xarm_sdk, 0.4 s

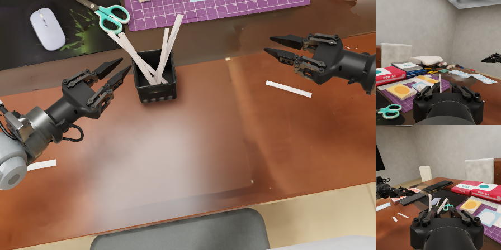R 484 -233 260, 55 79 -26, 79 -60 -15, 28. L 510 46 219, 58 -80 -13, -79 -60 14, 25. Camera 113 -11 1061, 29 -5 -95, -17 -99 0
right.set_servo_cartesian([484.2, -233.4, 259.9, -150.2, -72.9, 24.1])
right.set_gripper_position(269)
left.set_servo_cartesian([510.0, 45.6, 219.2, 133.8, -79.0, -7.3])
left.set_gripper_position(236)

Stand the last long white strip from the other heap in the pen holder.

right.set_servo_cartesian([484.3, -233.3, 259.9, -150.0, -72.9, 24.0])
right.set_gripper_position(275)
left.set_servo_cartesian([483.1, 81.4, 246.8, 134.3, -78.7, -7.8])
left.set_gripper_position(244)
